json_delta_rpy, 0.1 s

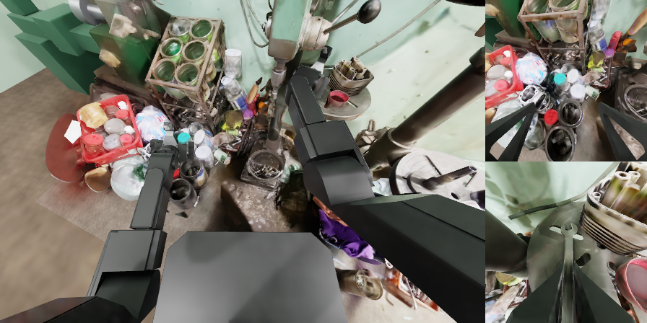R 771 -234 543, 64 -47 -61, -59 -81 1, 14. L 599 282 413, 82 11 -56, 4 -99 -15, 99. Base. Camera 220 25 935, 50 0 -87, 1 -100 0

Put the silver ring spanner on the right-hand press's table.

{"right": {"position": {"x": -0.3, "y": -0.2, "z": 0.0}, "grip": 0.00}}
